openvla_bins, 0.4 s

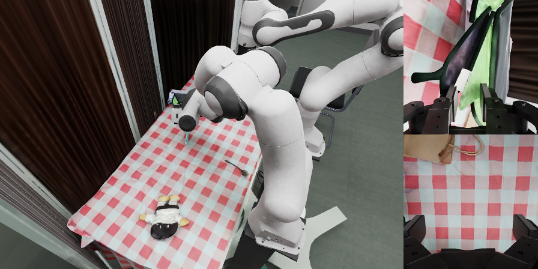R 195 -291 1100, -1 66 75, 89 36 -29, 85. L -46 -130 1204, 3 -27 96, 2 -96 -27, 22. Camera 934, 0 -67 -75

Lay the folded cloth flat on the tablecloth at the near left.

128 128 128 128 128 128 255 133 156 103 126 130 130 0
